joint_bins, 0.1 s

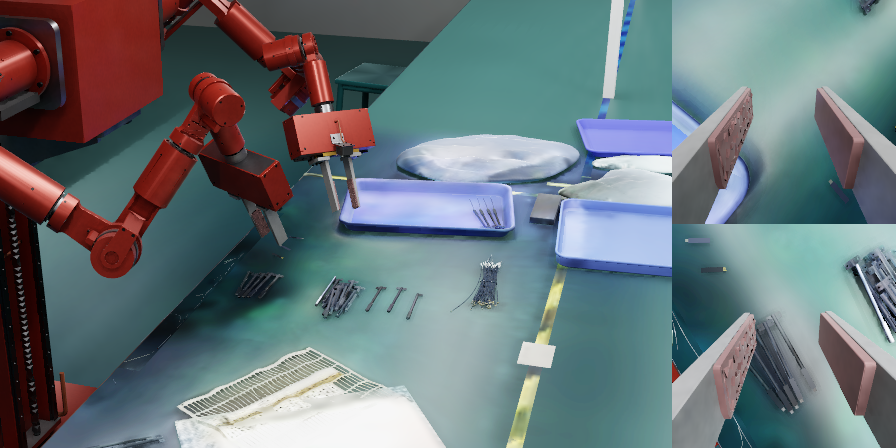R joints 144 -101 -112 -91 31 120 -16, 367 -52 97, 20 36 -91, 87 -49 0, 37. L joints -132 -73 158 -118 -32 86 -40, 439 146 84, 34 -37 -86, -65 -76 7, 37. Camera 970 -1670 831, -27 88 -39, 96 29 0

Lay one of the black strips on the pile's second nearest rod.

122 123 121 129 123 116 131 100 125 138 127 126 113 122 155 101
